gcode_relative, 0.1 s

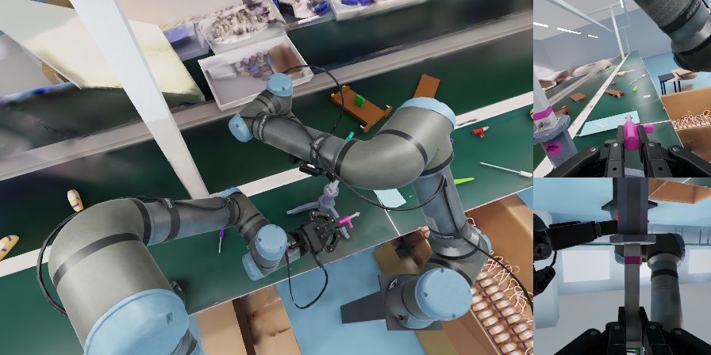R 315 -145 256, -82 -58 -1, 58 -82 0, 17. L 217 -177 139, 45 -88 -15, -88 -40 -24, 18. Camera -80 39 1008, 46 1 -89, -1 -100 -2

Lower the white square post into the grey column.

T1 G91 G1 X0.0 Y0.0 Z-1.0 A0.0 B0.0 C0.0 S0.0
T2 G91 G1 X0.0 Y0.0 Z0.0 A0.0 B0.0 C0.0 S0.2
